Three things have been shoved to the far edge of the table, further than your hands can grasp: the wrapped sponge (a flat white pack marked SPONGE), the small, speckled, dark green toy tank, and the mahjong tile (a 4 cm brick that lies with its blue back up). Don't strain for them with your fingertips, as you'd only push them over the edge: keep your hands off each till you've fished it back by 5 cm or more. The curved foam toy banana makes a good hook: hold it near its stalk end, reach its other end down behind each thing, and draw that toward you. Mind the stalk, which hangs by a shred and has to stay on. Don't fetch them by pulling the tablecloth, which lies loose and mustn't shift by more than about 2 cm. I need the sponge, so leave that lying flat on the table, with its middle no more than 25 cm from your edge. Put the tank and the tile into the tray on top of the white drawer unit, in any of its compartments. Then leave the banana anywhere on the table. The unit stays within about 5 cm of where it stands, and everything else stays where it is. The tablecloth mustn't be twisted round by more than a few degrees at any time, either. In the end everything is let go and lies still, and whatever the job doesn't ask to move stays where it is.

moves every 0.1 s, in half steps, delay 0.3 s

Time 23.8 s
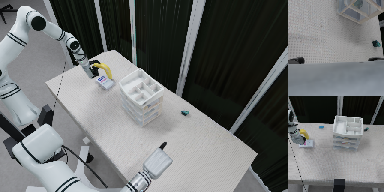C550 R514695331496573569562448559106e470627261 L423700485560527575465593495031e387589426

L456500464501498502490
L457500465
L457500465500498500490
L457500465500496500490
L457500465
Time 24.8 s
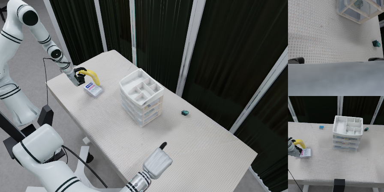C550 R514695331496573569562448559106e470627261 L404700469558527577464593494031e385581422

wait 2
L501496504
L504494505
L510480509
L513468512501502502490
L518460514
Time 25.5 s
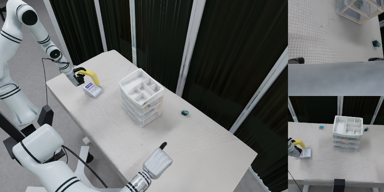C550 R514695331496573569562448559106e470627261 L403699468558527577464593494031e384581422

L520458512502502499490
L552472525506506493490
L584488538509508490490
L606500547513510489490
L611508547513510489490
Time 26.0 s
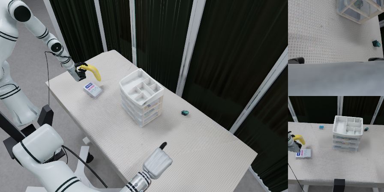C550 R514695331496573569562448559106e470627261 L409691472559525577465593496031e382576418

L613510548511510489490
L613508548510508487490
L613510548510508487490
L612512546512510487490
L605516543511510489490e519582527
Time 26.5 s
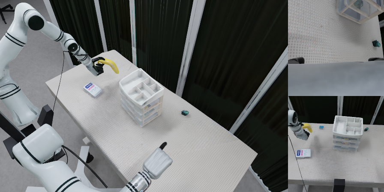C550 R514695331496573569562448559106e470627261 L436690485567510573475596510031e390587421

L596522538509508490490e513590527
L577526528507510497490
L559532520503506501490
L539532513499504503490
L526530507497504503490
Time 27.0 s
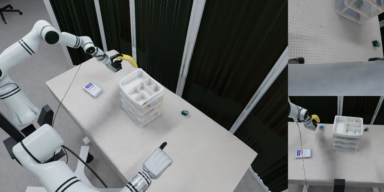C550 R514695331496573569562448559106e470627261 L464692497573495568486597521031e396606426

L512522504
L504516500497500503490
L502510499
L499506498
L497506499
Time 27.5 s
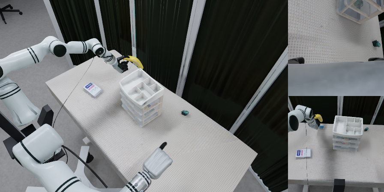C550 R514695331496573569562448559106e470627261 L472697500576497565485596522031e398623427

L497506499
L497504499
L497504499
hold
hold
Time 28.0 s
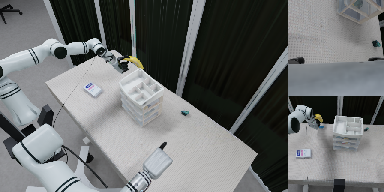C550 R514695331496573569562448559106e470627261 L472698500576498565484596522031e398625426

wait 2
L499506498
L499512498503502501490
L499522496504502500490
L496532495
L495534493
L493528494
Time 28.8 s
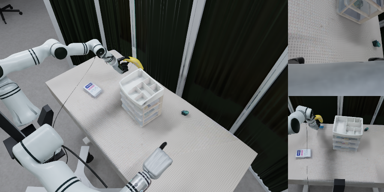C550 R514695331496573569562448559106e470627261 L472700500576497565485596522031e398626426

L487506490494502507490
L481492484489502515490
L478480481485500517490
L477482475485500517490
L475484475487500516490
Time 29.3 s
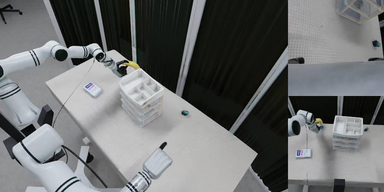C550 R514695331496573569562448559106e470627261 L470705497577502564481596520031e397627426

L477486473487500516490
L482490481489500511490
L490492487494500507490
L495496493
L499496498
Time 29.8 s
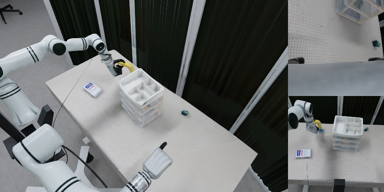C550 R514695331496573569562448559106e470627261 L463702492575520563467594508031e398620426

L500498500
hold
hold
hold
hold
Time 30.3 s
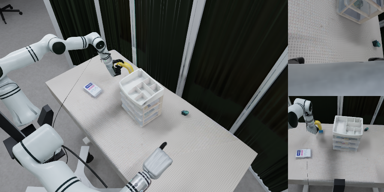C550 R514695331496573569562448559106e470627261 L462701490575523562466594506031e398619426

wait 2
L500496496499504503490
L498494490498508507490
L489494478498506507490
L483498468498504505490
L478500466497504503490
L475498469
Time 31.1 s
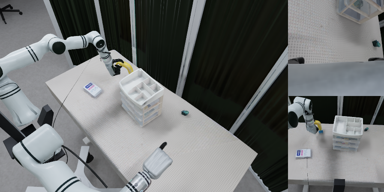C550 R514695331496573569562448559106e470627261 L462700490576525560463593507031e398619426

L475498469
L475500469500504500490
L482500477
L486500486
L495498493
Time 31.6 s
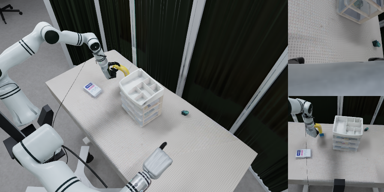C550 R514695331496573569562448559106e470627261 L456700480577528558461592507031e396604425

hold
hold
hold
hold
R494500507498498501500 L503498503
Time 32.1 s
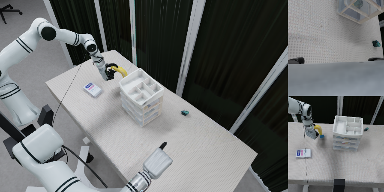C550 R514695331496573569562448559106e470626261 L454700478577528557461592507031e395600425

R489502511497496499500 L506494504503502501490
R470504533491488499494 L511480506
R449504552486480501494 L514468508501504502490
R437502565483474500492 L508458503502504499490
R434506568480474499495 L502454499501504497490
R431506572481472501494 L490468485504508494490
R432506569481474501495 L481480478508512488490
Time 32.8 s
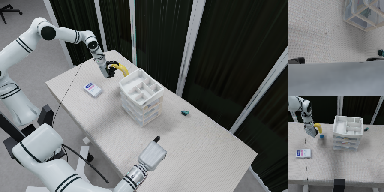C550 R508696337491577563557452566102e471624263 L455696479578528556460591509031e395599424

R432506567481474501493 L469494465510520487490
R430506568482472503495 L465498460514522486490
R434506567483472500493 L457508446514528486490
R432506569483470500494 L449514436516534485490
R431506570481472501493 L436524428516536485490
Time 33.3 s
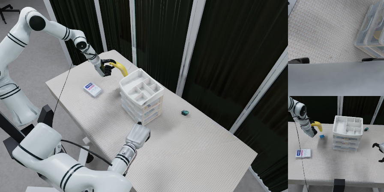C550 R489698356478588543536467587088e478617272 L451689474586517548471593520031e390588423

R431502570480472499495 L431530422516538487490
R429502571481472501493 L425534418516538487490e555590502
R429500571481472501495 L425532418518538485490e541622527
R427498571481474501495 L429532405521540483490
R427496571480476499500 L436528401521536477490
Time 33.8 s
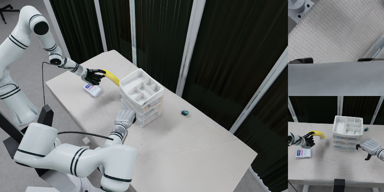C550 R471699374471594520511483598075e483612288 L437694456598499518493591540031e394592420

R427494571478478498500 L458520387523534472490
R428492573477480496500 L476514378524532467490
R434492568479480495500 L500506378523528461490
R437494559481482495500 L513504384523524461490
R459496537488488496500 L515500421514516471490
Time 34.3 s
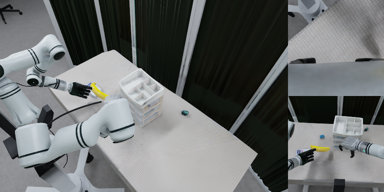C550 R454698393471596496490501599067e482602316 L423700429596481479528577557031e394630428

R475498518493492498500 L507500457504508483490e473532497
R493500505 L502500484504504494490e477508513
hold
hold
hold
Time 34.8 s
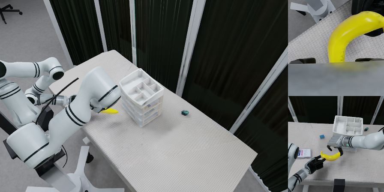C550 R443697403475595482479513597067e471593334 L425701409584464459555559560031e387654423

hold
R500506500
R499512498
R496526495501502497500
R495538493502502495500
R492542490
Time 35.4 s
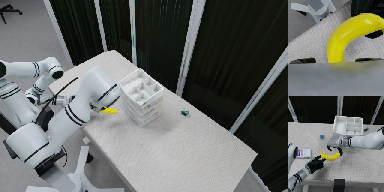C550 R443697403475595481479514597067e471593335 L425701409584463459555558560031e386654424

R493542492503500497500
R496530495
R496520495
R499508498502500499460
R500504500499500498460
